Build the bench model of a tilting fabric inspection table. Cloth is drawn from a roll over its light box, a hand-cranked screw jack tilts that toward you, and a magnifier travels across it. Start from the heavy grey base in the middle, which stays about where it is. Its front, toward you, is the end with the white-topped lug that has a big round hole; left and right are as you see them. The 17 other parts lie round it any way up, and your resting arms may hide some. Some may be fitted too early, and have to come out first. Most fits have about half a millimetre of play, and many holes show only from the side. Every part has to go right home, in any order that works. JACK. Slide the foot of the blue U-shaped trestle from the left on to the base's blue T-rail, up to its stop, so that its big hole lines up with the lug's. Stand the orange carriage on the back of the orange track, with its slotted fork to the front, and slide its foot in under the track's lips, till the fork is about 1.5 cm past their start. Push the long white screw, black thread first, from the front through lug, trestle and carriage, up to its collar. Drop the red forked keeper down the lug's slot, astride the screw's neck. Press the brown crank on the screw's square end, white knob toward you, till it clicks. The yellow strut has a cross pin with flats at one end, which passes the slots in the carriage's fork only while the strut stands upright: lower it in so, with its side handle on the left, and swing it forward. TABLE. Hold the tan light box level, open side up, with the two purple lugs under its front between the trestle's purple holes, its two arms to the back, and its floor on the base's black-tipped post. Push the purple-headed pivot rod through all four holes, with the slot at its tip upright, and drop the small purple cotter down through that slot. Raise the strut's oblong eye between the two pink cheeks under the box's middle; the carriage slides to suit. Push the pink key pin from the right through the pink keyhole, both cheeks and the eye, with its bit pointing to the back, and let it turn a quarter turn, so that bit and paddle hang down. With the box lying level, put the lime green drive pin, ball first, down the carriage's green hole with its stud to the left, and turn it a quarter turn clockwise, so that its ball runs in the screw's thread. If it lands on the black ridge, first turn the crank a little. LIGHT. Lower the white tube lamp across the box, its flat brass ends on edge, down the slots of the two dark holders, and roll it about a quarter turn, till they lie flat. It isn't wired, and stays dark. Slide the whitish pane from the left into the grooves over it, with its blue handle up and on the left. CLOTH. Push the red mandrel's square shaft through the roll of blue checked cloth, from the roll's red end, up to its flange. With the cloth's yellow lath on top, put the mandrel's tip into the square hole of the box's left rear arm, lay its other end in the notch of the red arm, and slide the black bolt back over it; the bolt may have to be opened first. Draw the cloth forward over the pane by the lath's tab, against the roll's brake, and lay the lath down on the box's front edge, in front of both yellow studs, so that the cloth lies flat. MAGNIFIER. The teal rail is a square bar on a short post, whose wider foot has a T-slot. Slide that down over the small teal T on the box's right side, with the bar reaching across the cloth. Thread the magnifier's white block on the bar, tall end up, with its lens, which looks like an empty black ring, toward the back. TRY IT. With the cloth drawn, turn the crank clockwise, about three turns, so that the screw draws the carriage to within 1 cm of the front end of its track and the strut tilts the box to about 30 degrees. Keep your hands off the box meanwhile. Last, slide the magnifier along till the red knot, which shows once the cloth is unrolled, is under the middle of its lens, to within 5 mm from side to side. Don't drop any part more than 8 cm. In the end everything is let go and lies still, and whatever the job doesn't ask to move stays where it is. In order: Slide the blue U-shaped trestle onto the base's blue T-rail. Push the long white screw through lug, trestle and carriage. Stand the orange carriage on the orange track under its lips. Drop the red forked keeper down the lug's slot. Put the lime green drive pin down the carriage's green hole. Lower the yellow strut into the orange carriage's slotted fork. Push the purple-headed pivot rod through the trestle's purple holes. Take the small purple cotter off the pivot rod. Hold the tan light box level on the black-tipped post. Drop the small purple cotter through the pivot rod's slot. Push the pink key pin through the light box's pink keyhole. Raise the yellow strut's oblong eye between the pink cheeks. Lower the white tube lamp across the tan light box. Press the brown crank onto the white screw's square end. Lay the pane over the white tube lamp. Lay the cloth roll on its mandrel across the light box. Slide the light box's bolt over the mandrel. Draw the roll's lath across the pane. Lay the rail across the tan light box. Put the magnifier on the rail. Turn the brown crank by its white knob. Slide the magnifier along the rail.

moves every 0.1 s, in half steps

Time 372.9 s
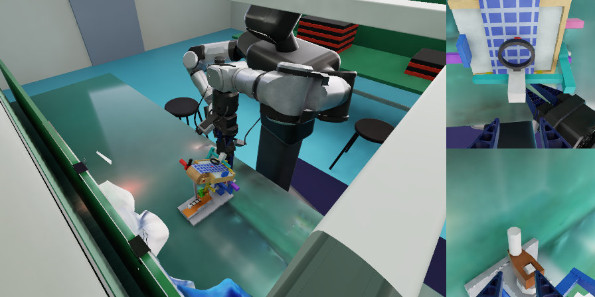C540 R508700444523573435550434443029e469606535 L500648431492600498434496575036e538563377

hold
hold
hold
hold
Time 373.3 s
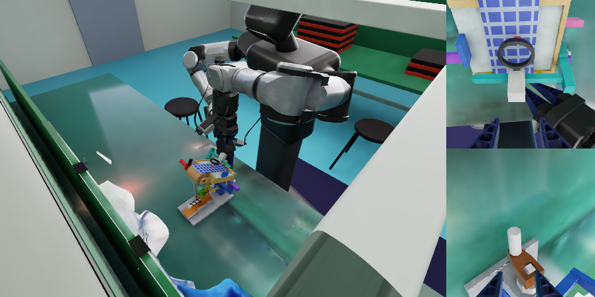C540 R508700444523573435550434443029e469606535 L500648431492600498434496575036e538563377

hold
hold
hold
hold
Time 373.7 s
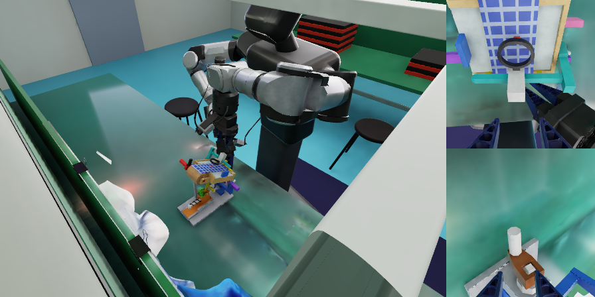C540 R508700444523573435550434443029e469606535 L500648431492600498434496575036e538563377

done
